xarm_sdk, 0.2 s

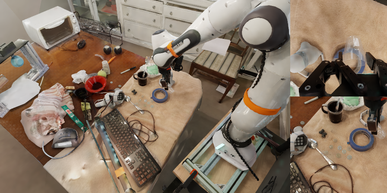R 446 11 117, -29 -4 -96, -50 86 12, 50. Camera 37 560 888, 45 -40 -80, -66 -75 0
arm.set_servo_cartesian([446.3, 11.5, 117.4, 173.0, -15.6, -148.1])
arm.set_gripper_position(505)

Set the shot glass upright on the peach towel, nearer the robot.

arm.set_servo_cartesian([409.0, -7.8, 123.8, 172.1, -4.0, -138.6])
arm.set_gripper_position(106)
